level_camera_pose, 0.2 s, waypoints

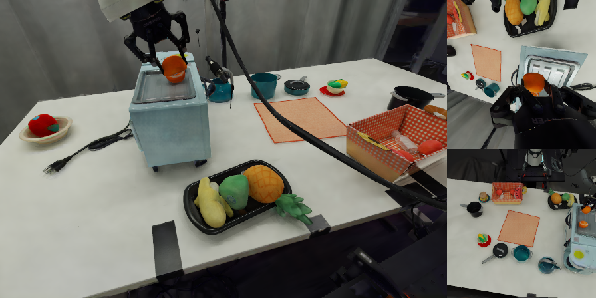R -125 169 534, 26 95 17, -91 31 -28, 54. Camera 437, -2 63 78, 100 3 0
R469542384526595517409531472054

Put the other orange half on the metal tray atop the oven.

R467545382528595514410531469014
